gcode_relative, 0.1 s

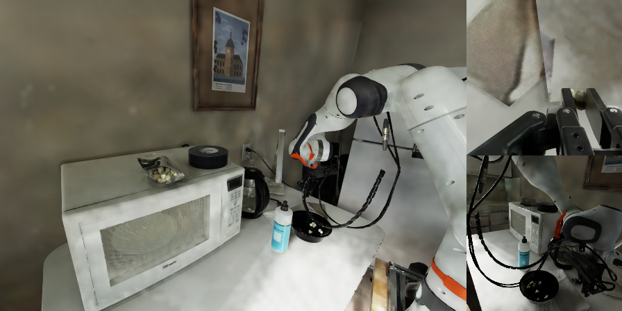R 454 -429 83, -2 0 -100, 40 92 -1, 17. Camera 190 538 573, 59 -75 -30, -77 -64 5

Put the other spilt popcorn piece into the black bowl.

G91 G1 X-2.6 Y6.9 Z0.7 A-0.1 B0.0 C0.6 S16.8
